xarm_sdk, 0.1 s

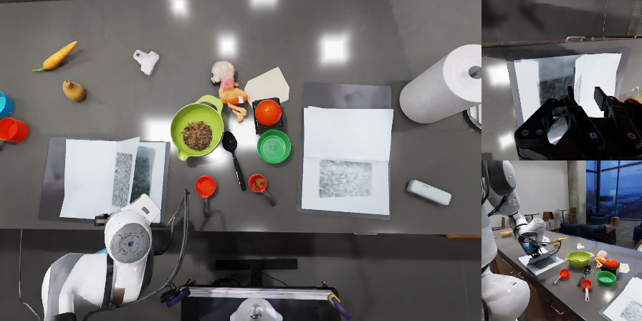R 386 405 136, 7 54 -84, 5 84 55, 39. Camera 448 -16 867, 13 6 -99, -4 -100 -6
arm.set_servo_cartesian([386.0, 405.5, 135.8, 146.8, 2.0, 175.2])
arm.set_gripper_position(377)

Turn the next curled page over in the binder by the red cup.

arm.set_servo_cartesian([382.2, 406.7, 133.6, 146.6, 0.2, 176.3])
arm.set_gripper_position(385)
